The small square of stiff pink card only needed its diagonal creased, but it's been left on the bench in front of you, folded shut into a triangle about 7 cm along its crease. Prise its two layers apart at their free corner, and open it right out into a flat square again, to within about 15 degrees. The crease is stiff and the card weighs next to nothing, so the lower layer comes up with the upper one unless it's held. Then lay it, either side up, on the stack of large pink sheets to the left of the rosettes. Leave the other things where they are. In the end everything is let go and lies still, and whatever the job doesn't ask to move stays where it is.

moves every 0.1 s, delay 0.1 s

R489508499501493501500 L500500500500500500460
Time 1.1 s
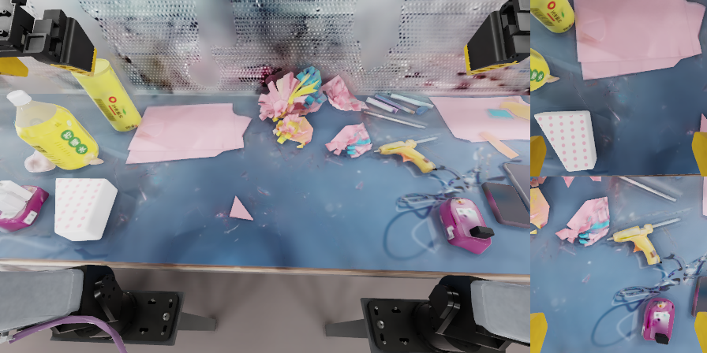C554 R580540323501588547600501498093 L424540327502588547600500497093

R477515498501485502500 L500500500500500500460
R467520497502479503500 L500500500500500500460
R458515498506473504500 L500500500500500500468
R456513499508471504500 L500500500500500500478
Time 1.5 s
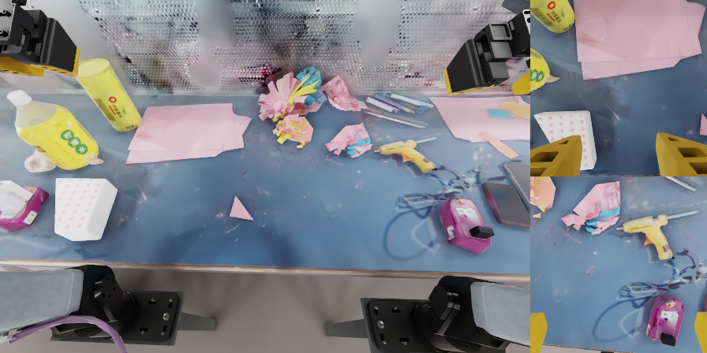C554 R576548322494590543600503508093 L424540327502588547600500497037

R455513500509470505500 L500500500500500500493
R455514501509470505500
R455514501508470506500
R455513500508470506500
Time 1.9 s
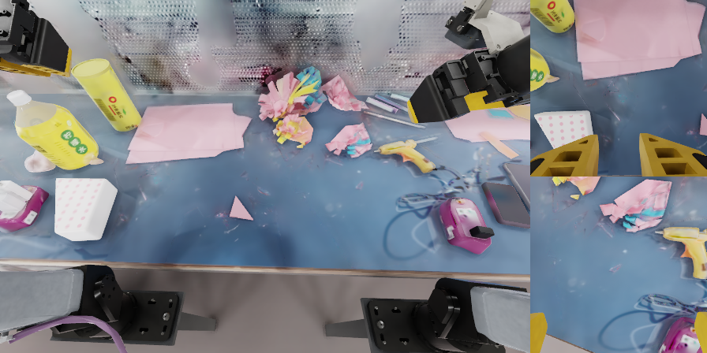C554 R564556320480589541594506534093 L424540327502588547600500497023

R455513500509470507500
R454513499509470507500
R454513498509470507500
R454512498509470507500
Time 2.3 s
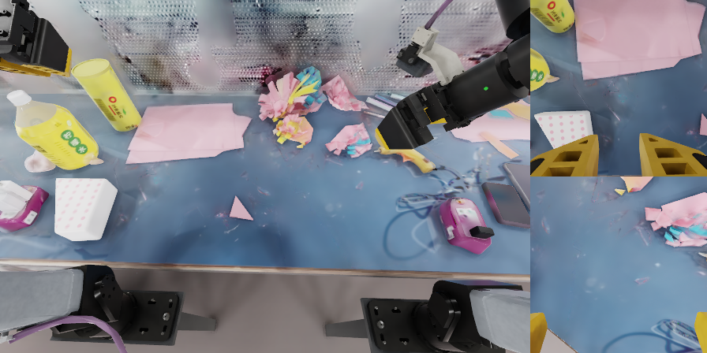C554 R552564319465587535581509558093 L424540327502588547600500497023

R454513498508470508500
R455515498507470508500
R454517499506470508500
R454519498505470508500
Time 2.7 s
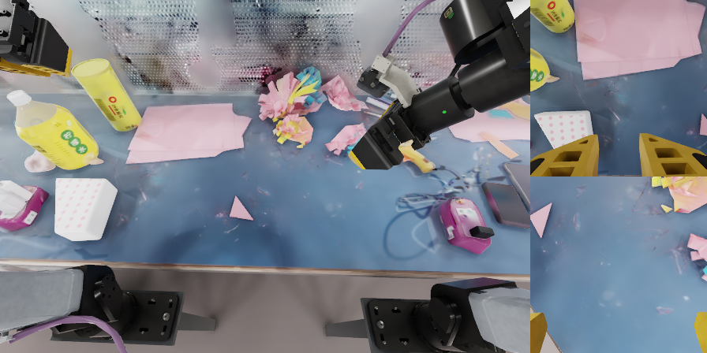C554 R540570318453584527562509578093 L424540327502588547600500497023

R454519497505470508500
R455519496505470508495
R455519495505470509495
R455519494505470509500
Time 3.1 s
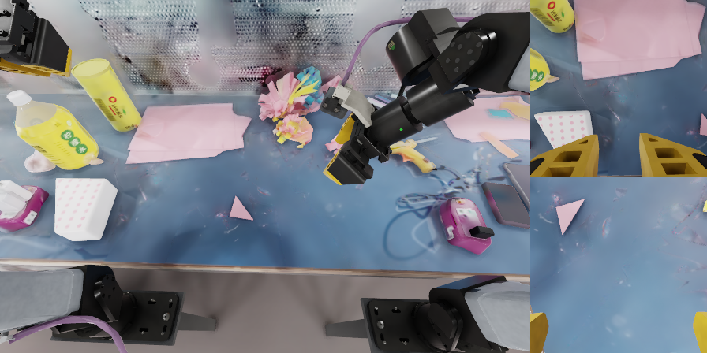C554 R528579317444582515538510592090 L424540327502588547600500497023

R455519493504470509500
R455519493504470509500
R455518493503470509500
R455516493504471510500
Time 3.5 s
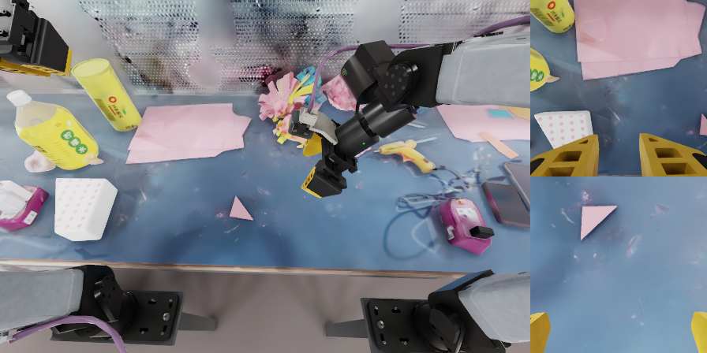C554 R516588315440580499511510599089 L424540327502588547600500497023

R455512495505471511500
R454509498506471511500
R453508499505470511500
R465502498504478510500
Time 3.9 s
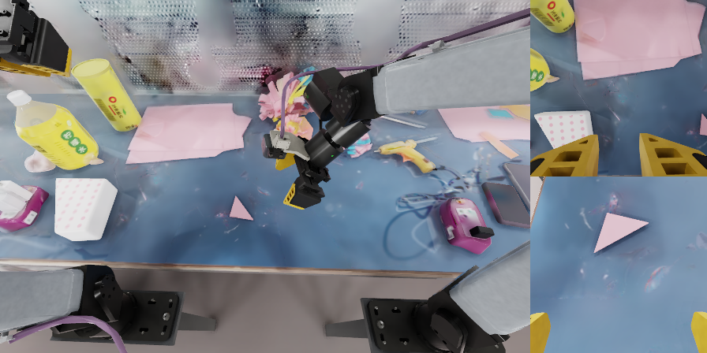C554 R505597313439578484484509598089 L424540327502588547600500497023

R469502495502480510500
R473501494501481509500
R470503495500481508500
R477501492498485506500
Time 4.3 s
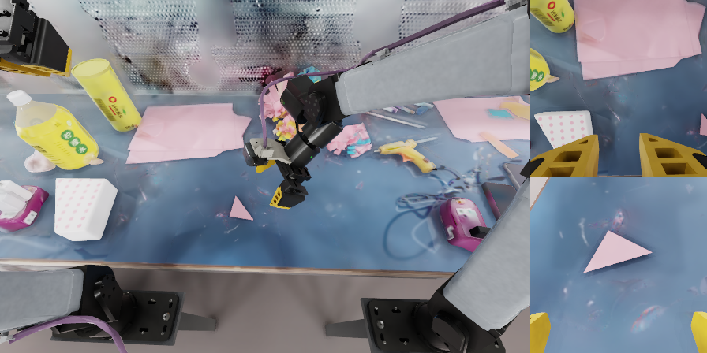C554 R497601315439576476466502594089 L424540327502588547600500497023

R482500489497487505500
R485498488496488505500
R485499489495489505500
R486500488495490504500
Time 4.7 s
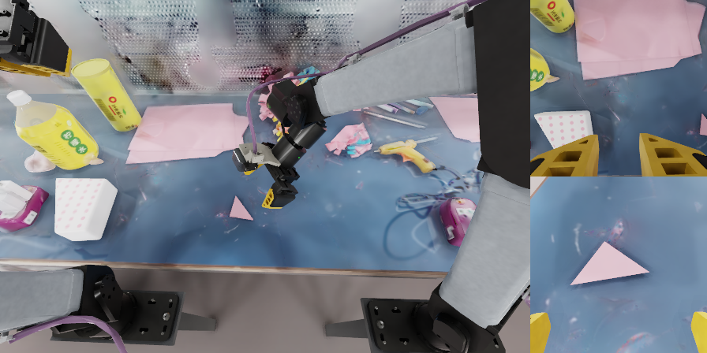C554 R492604315440575472456498590089 L424540327502588547600500497023

R487499487494491504500
R487498488494491503500
R487498488494491503500
R488499488494491503500
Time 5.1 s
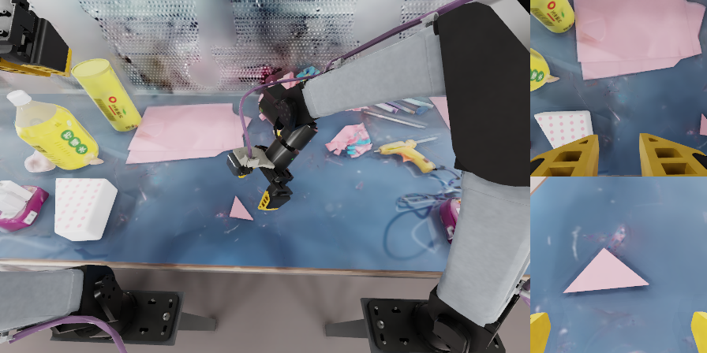C554 R489606315442575468450497586089 L424540327502588547600500497023

R492497487494493503500
R494496488493495503500
R496494488493496503500
R496494489493497502500
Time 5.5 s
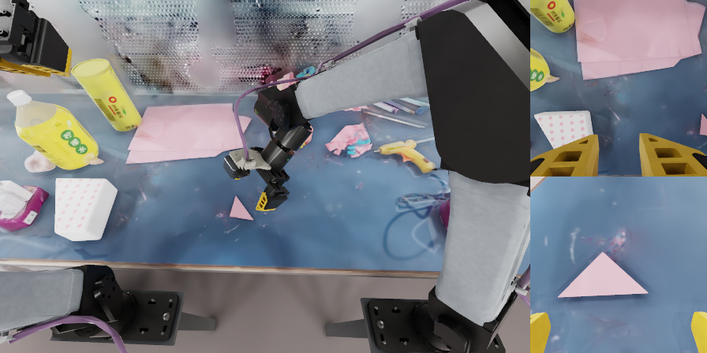C554 R488607314443575466446496584089 L424540327502588547600500497023

R496494489493497502500
R496494489493497502500
R497495490494498502500
R498497492495499501500
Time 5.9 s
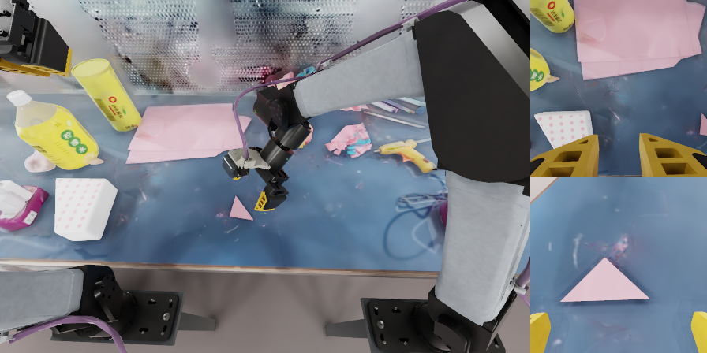C554 R487606313442573464445498583089 L424540327502588547600500497023

R499498495497499500500
R500499498
hold
hold
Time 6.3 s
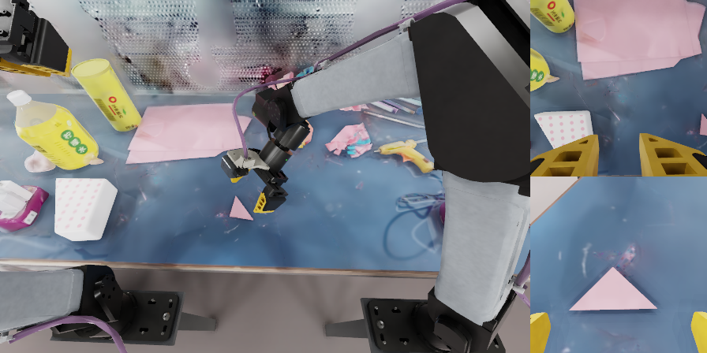C554 R487605311442571460444501583089 L424540327502588547600500497023

hold
R498507497
R496513494
R495516493
R497520493500500500500
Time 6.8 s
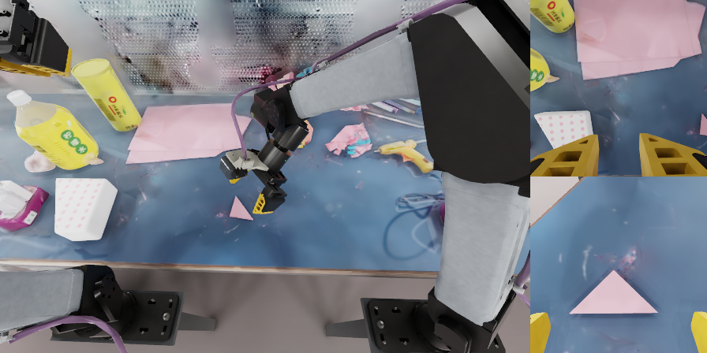C554 R486605310442571460443500582089 L424540327502588547600500497023

R499520495
R500519497
R499517496
R499513497
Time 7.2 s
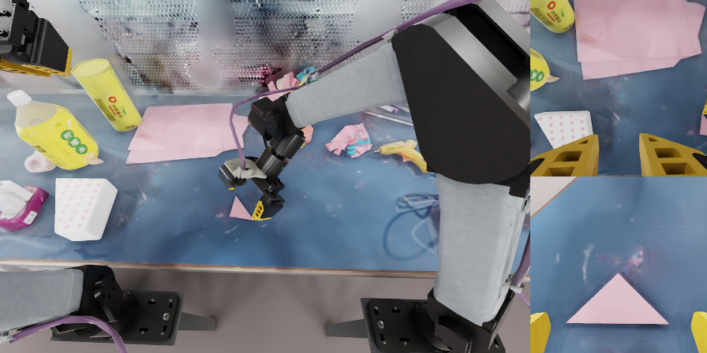C554 R485609309443571459441499581089 L424540327502588547600500497023

R500513497
R501514498
R502515498
R502513498498502498500
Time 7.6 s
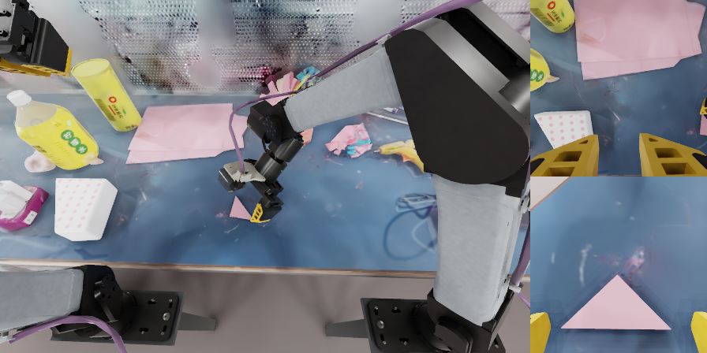C554 R484611309442571460441498581089 L424540327502588547600500497023

R502510498
R502508498
R502506499
R501506499
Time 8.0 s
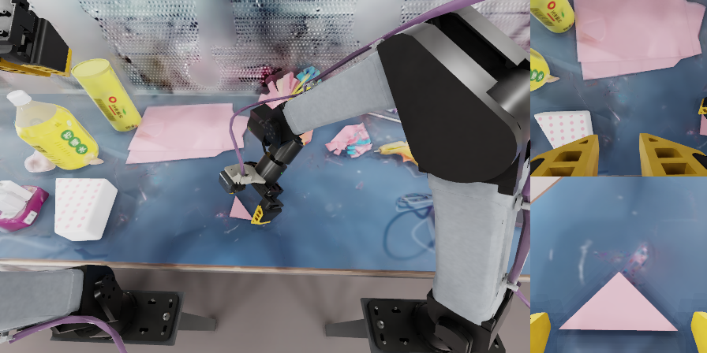C554 R484613308443571459441499581089 L424540327502588547600500497023

R502506498
R502505498
R501504499
hold
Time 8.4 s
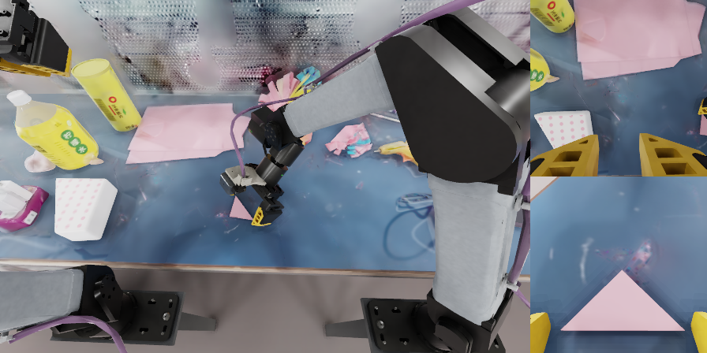C554 R485614308443571459442501582089 L424540327502588547600500497023

hold
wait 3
R500501499
R500501499500500500495
R500500499500500500495
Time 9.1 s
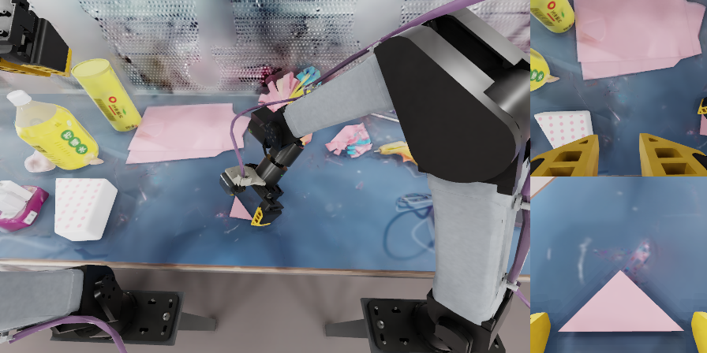C554 R484614308443571459443500582088 L424540327502588547600500497023

R501500500500500500494
R501501500500500500494
R501500500500500500494
R501501500500500500494
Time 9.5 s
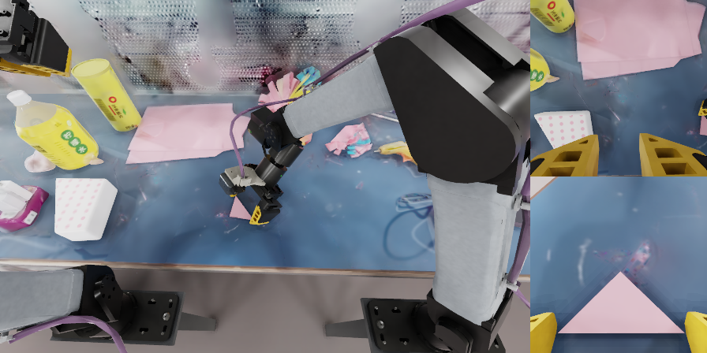C554 R484614308442571459443500582079 L424540327502588547600500497023

R501500500500500500494
R501500500500500500494
R501501500500500500494
R501500500500500500494
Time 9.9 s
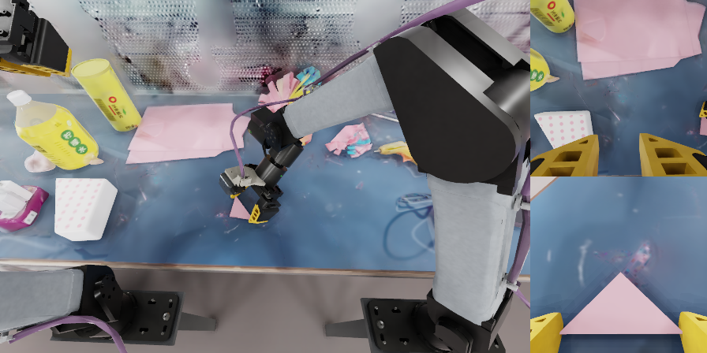C554 R484614308442571459443500582071 L424540327502588547600500497023

R501500500500500499494
R501501500500500499495
R501500500500500499495
R501500500500500499507
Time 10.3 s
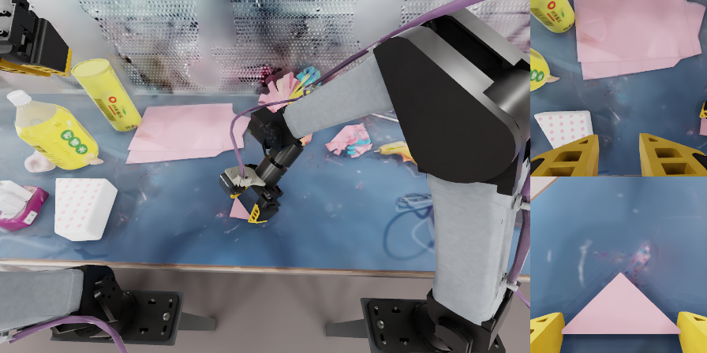C554 R484614308442571459443500582070 L424540327502588547600500497023

hold
R501489500499501500500 L510510498498501496500
R501479500497501501500 L521519497496501493500
R501469501497507501500 L531528496494502489500
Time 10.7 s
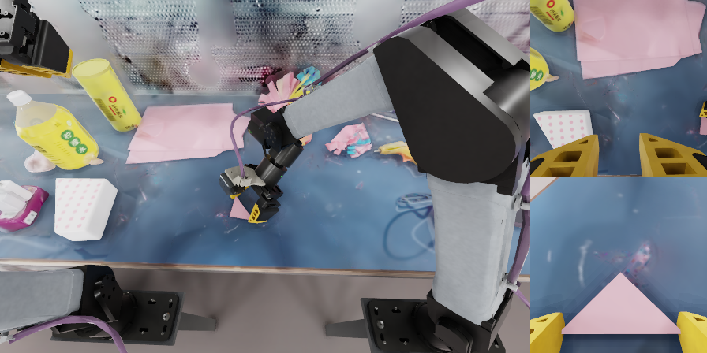C554 R484614308442570459443501582070 L425542327502589545600499497023

R501460501498512500500 L538526496495502487500
R499453503500515501500 L539522496497501485500
R505457508503517501500 L540520496499500484500
R511465515504519501500 L541520496499500483500
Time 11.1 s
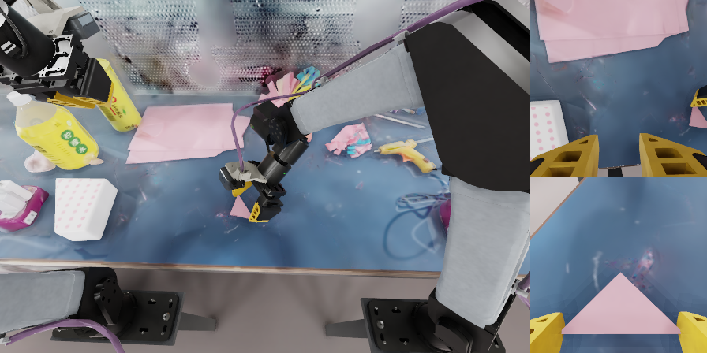C554 R486607306441571461450505586070 L434554325512593534599489496023

R517475518504520501500 L542520496498501483500
R521482523505521501500 L542520497498501483500
R521484526506520501500 L543521498497501483500
R520485526507520502500 L543521497497500482500
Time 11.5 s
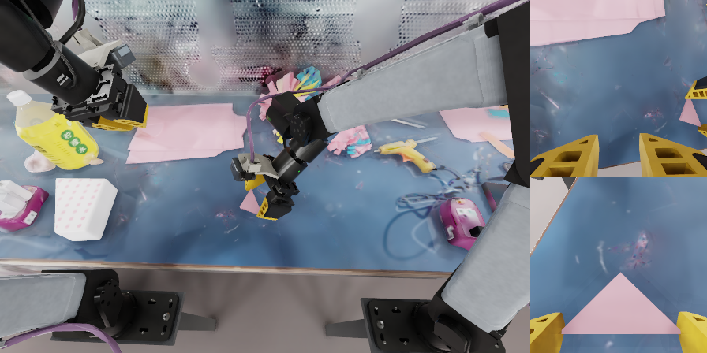C554 R493604307438573471467509594070 L445563324524593528597477496023

R519487527508519502500 L543520497497500482500
R520489527509519502500 L543521497497500482500
R520490528509519502500 L543520498497501482500
R516495526509514503500 L544520498496501481500
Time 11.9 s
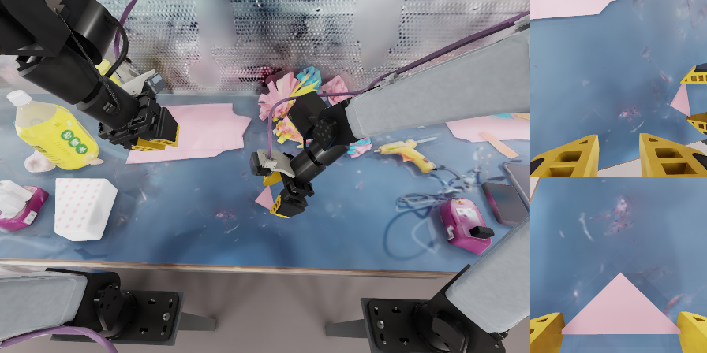C554 R501606311436575483485509598070 L456574322535591521593464498023

R511500524509509504500 L544521499496501481500
R508504523509505504500 L544523499494501481500
R504506520508503504500 L544526498493501481500
R501509517507501503500 L544525498493501481500
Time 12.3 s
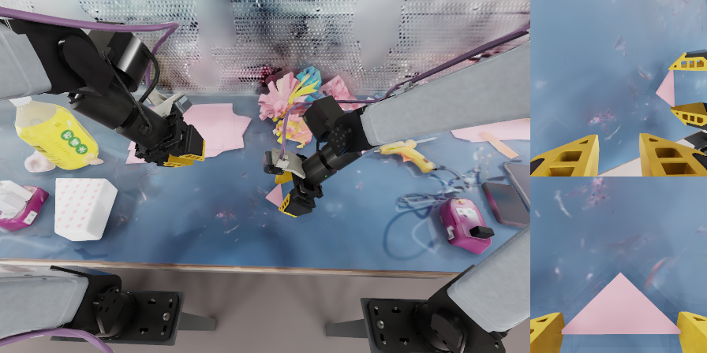C554 R506609314435576491494507600070 L467583320548587516588452499023

R499512513507500503500 L545524498494502481500
R498509512507500503500 L545523499494502481500
R498506513507500503500 L544523500494502481500
R498504512507500503500 L538519500495501482500
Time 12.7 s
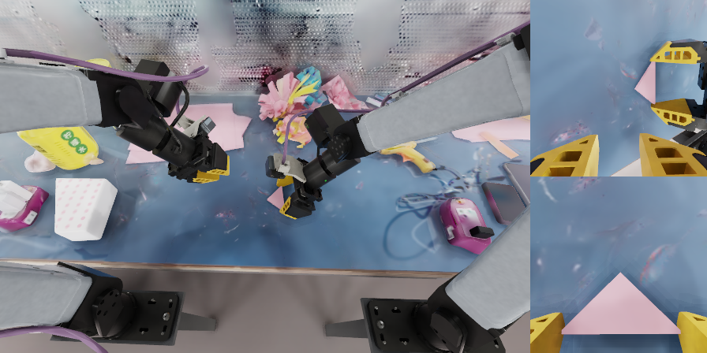C554 R506613315434575492495506600070 L478593319559581508581441503023

R500504510505500502500 L535517500497501485500
R501503508504500501500 L532515501498501487500
R502503507503500500500 L528512501499502490500
R502503506 L524511500499501492500
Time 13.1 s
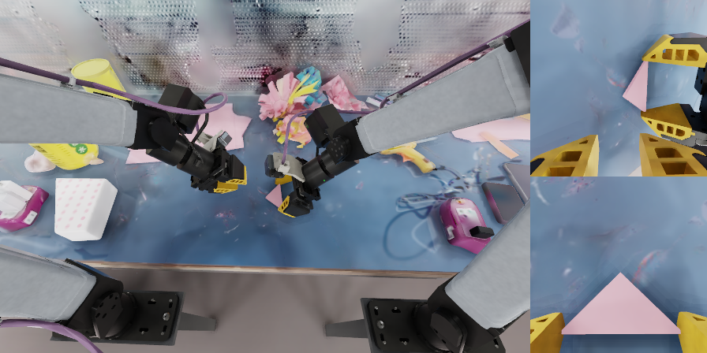C554 R506614316433574494494503600070 L486601318566575505575434505023

R502503506 L520509499500501493500
R502503505 L518509498499501494500
R502502504 L515508498499501495500
R503502503 L513506498499501496500
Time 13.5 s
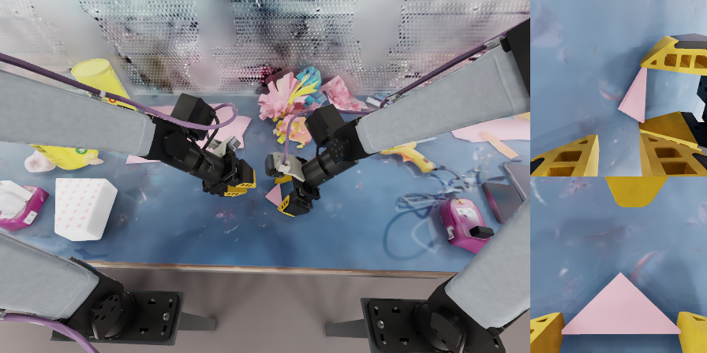C554 R505614317432573494494502600070 L491605319568573506573432505023

R503502503 L512506497499502496500
R502502502 L511507496499502497500
R502502502 L510508495498502497500
R502502501 L509508495498501497500
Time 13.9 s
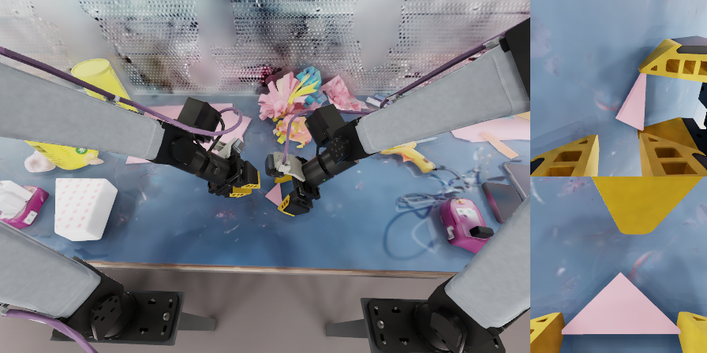C554 R506614317432573495493501600070 L493607320569572506572431505023

R502501501 L508506496498501497500
L506504495498501498500
L505502495499502498500
L505501495499502498500
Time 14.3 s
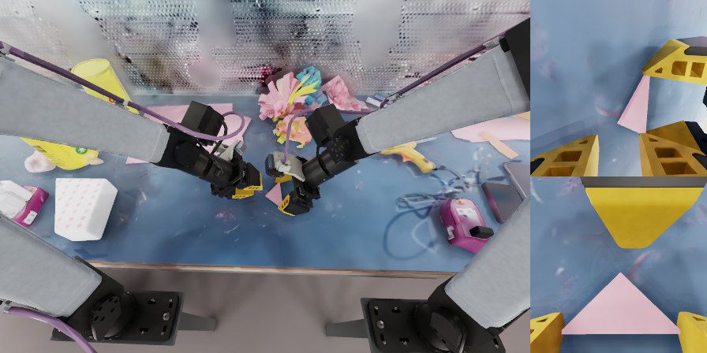C554 R506614318432573495494501600070 L494609320569572506572430505023

L504501495
L504502494498502498500
L503502494
L503501495
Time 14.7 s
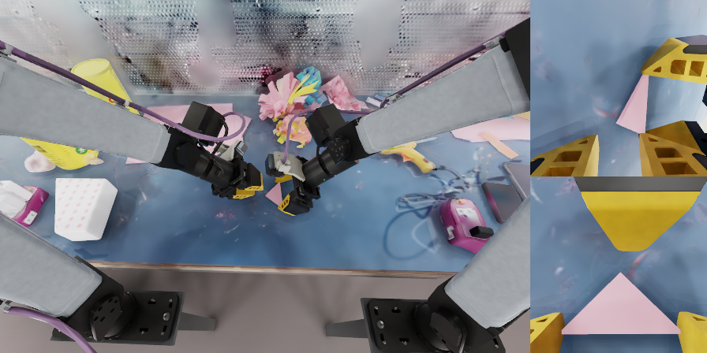C554 R506614318432573495494501600070 L494609320570572506571430505023

L502499497
L502498498
hold
hold
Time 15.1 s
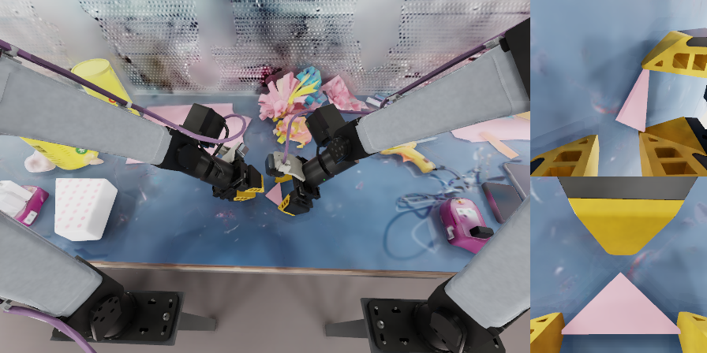C554 R506614318432573495494501600070 L495609319571571504571429505023

hold
hold
R500501500500500500509 L501500500
L502501499
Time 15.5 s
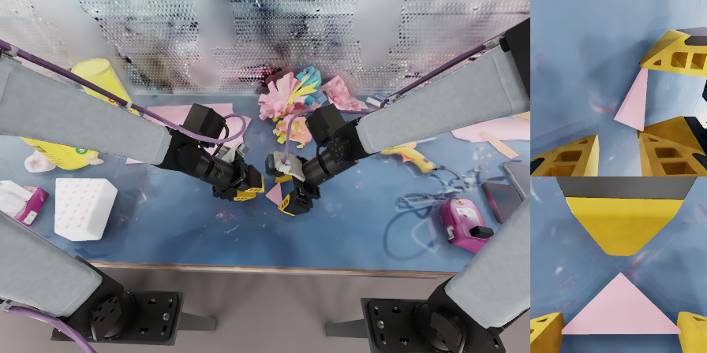C554 R506614318432573495494501600070 L495609318571570504570429505023

L503502500
L503504500
L503506501
L503507501
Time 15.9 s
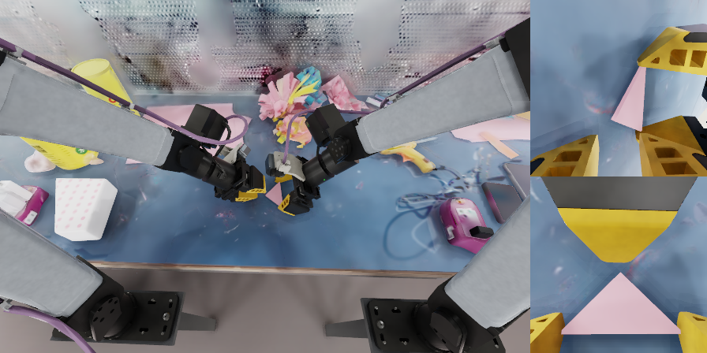C554 R506614318432573495494501600070 L496610318571570504570429505023

L503506502
L503505503
L503504503
L503504503
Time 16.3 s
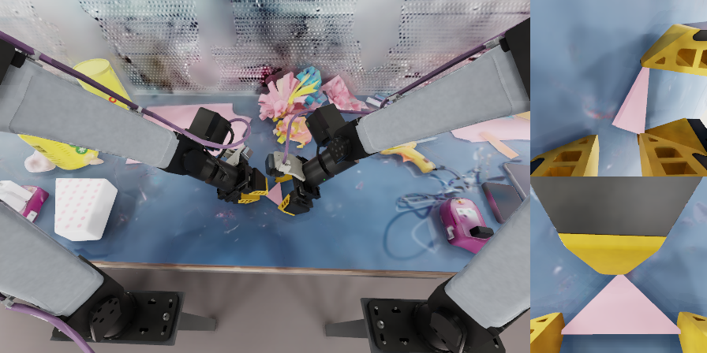C554 R506614318432573496494500600070 L498611318572570503570428505023

L504503503
L504503504
L504503504
L504503505
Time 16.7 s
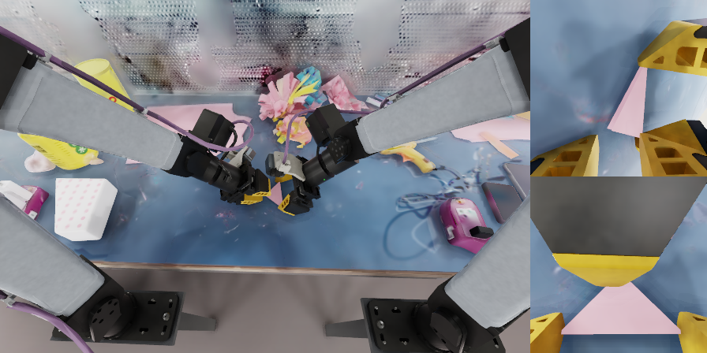C554 R506614318432573496494500600070 L499612317572569502569428505023

L502503505501498502500
L501503505501498503500
L499503506501498503500
L498503506501498503500
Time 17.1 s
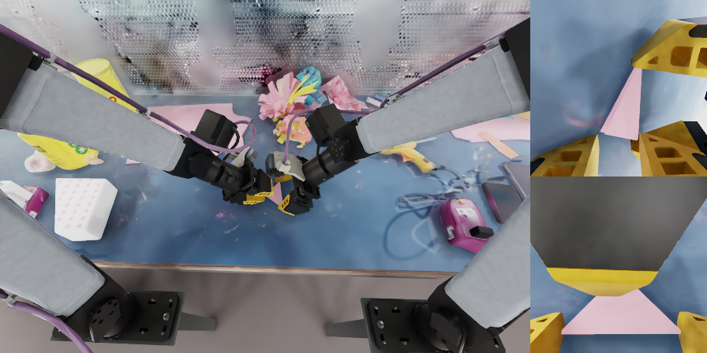C554 R506614318432573496494500600070 L501611317573569502569427504022

L498503506501498503500
L498503506501498503500
L498503506501498503500
L498503506501498503500
L498503505501498503500
L498502503
L498502502
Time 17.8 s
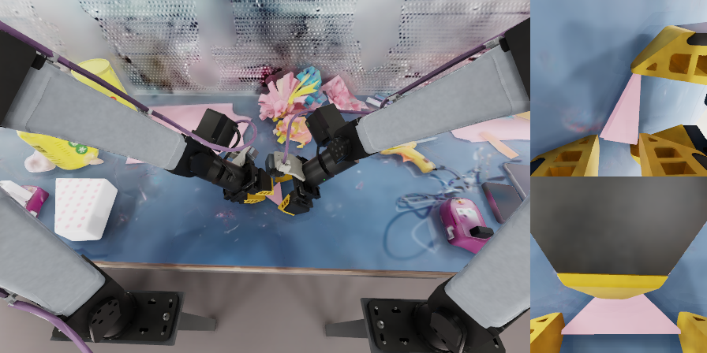C554 R506614318432573496494500600070 L501612318572569503569428505022

L498502501
L498501500
L498501499
L499501499
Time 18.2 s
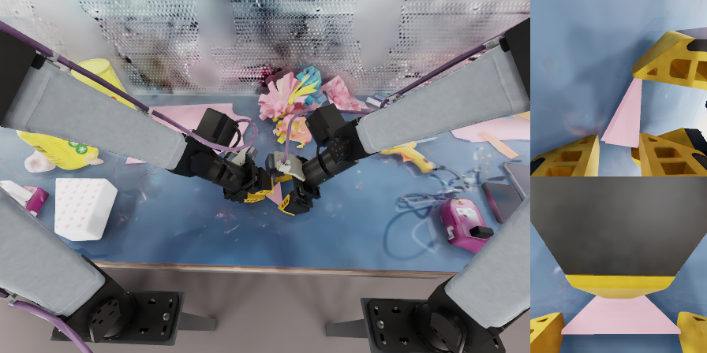C554 R506614318432573496494500600070 L501612319571570504570429504022

L499501499
L499501499
L499501498
L499501498
L499501498
L499501498
L502501499
R500500499 L504501499
R499500499 L506500499
L507501499
L508500498
L509500498
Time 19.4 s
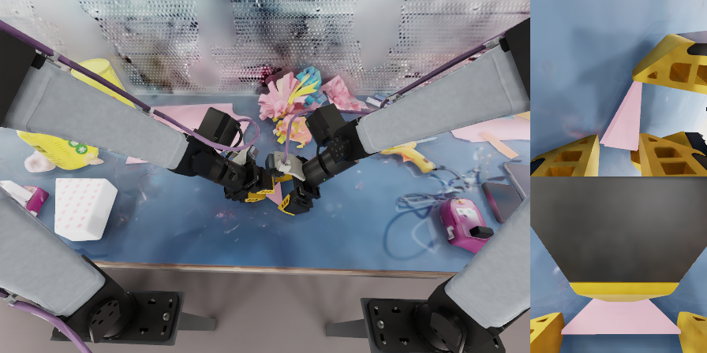C554 R506614318432573496494500600070 L501612319570571505571430505022

L509499498
R499500498 L509499498
R499500498 L509498498501503497500
R499500498 L509497498501503495500
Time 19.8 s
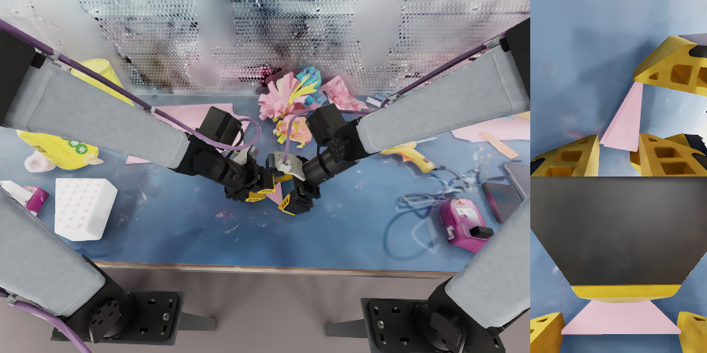C554 R506614318432573496494500600070 L501612319569572505572430507022

R499500498 L509495498501503494500
R499500498 L508494498501503492500
R499500498 L507493498501503490500
R499500498 L507492498502503488500
R499500498 L507490497502503486500
R499500498 L507489497502503485500
R499500498 L507490497502503487500
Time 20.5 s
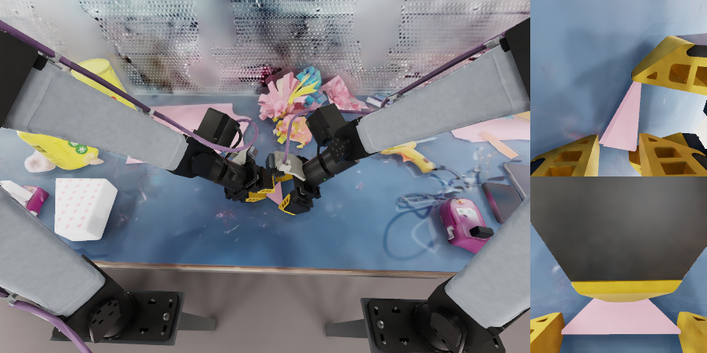C554 R506614318432573496494500600070 L501612320572569506569428507022

R499500498 L507490496501504489500
R499500498 L507491496501504491500
R499500498 L506491496501504491500
R499500498 L507491495501504491500
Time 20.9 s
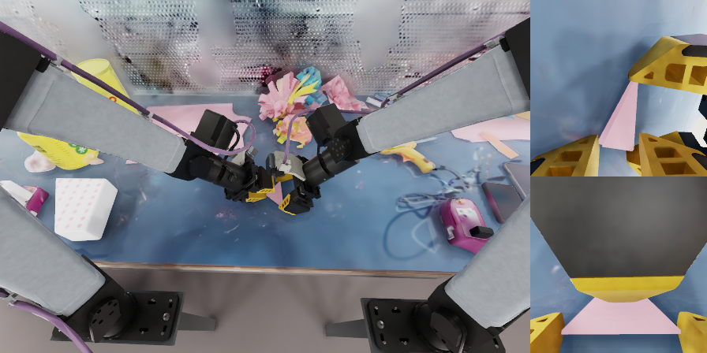C554 R506614318432573496494500600070 L501611320574567507567426507022

R499500498 L507491495501504492500
R499500498 L506492496500504493500
R499500498 L505493498500503495500
R499500498 L504494500501502496500
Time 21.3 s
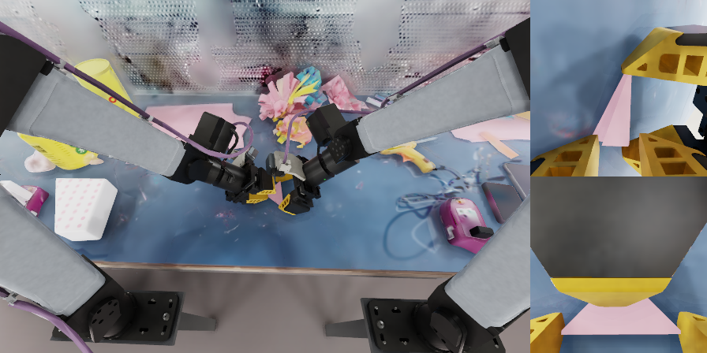C554 R506614318432573496494500600070 L502611318577564505563423505022

R499500498 L502495502
R499500498 L501497502
R499500498 L500498502
R499500498 L499499502
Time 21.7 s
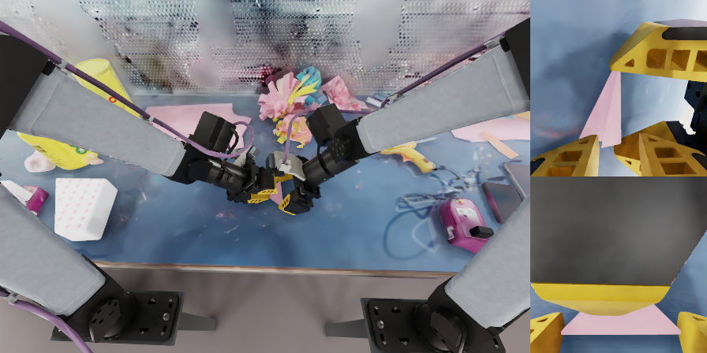C554 R506614318432573496494500600070 L503610318579561503561421504022

R499500498 L499499502
R499500498 L499499502
R499500498 L499499502
R499500498 L499499502
R499500498 L499499502
R499500498
R499500498
R499500498
R499499499499500505500 L502496502
R500498500499500510500 L504492503
R500497499498500517500 L508489503
R499497496498499521500 L512485503500500499500
R497497495499498522500 L516483504501499497500
